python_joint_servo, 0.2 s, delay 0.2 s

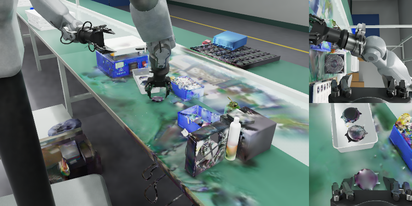R joints 21 78 -100 67 82 -22 -16, 539 80 18, 12 41 -90, 96 -27 0, 67. L joints 28 -14 50 -104 -130 20 43, 372 113 262, 42 -91 0, 0 1 100, 67. Camera 162 -858 530, 32 82 -47, 93 -36 0
right.servo_j([0.373, 1.364, -1.740, 1.161, 1.439, -0.390, -0.278])
right.gripper.move(0.067)
left.servo_j([0.486, -0.247, 0.875, -1.816, -2.264, 0.341, 0.746])
left.gripper.move(0.067)

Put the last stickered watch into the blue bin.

right.servo_j([0.367, 1.369, -1.740, 1.152, 1.437, -0.387, -0.281])
right.gripper.move(0.033)
left.gripper.move(0.068)
